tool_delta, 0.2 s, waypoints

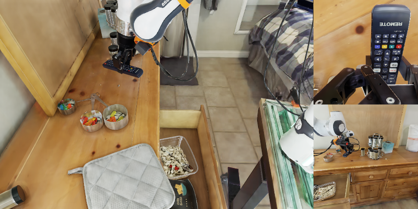R -132 452 688, -22 97 11, -45 0 -89, 44. Camera 536, 0 69 72, 100 0 0

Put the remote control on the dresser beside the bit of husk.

R473490543499500499460
